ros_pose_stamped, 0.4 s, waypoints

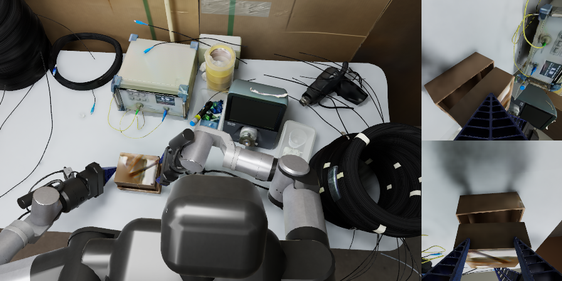R 310 172 103, -3 45 -89, -100 5 5, 64. L 312 329 104, 66 -40 -63, 67 -8 74, 0. Camera 9 -24 1224, 35 2 -93, 6 -100 0
right_pose: {position: {x: 0.3101, y: 0.1718, z: 0.1035}, orientation: {x: -0.665, y: 0.710, z: 0.179, w: 0.150}}
right_gripper: {position: 0.0638}
left_pose: {position: {x: 0.3117, y: 0.3287, z: 0.1037}, orientation: {x: 0.717, y: 0.550, z: 0.152, w: 0.399}}
left_gripper: {position: 0.0000}

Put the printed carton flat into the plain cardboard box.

right_pose: {position: {x: 0.3117, y: 0.1755, z: 0.0905}, orientation: {x: -0.656, y: 0.707, z: 0.216, w: 0.153}}
right_gripper: {position: 0.0637}
left_pose: {position: {x: 0.3120, y: 0.3157, z: 0.0971}, orientation: {x: 0.733, y: 0.547, z: 0.139, w: 0.380}}
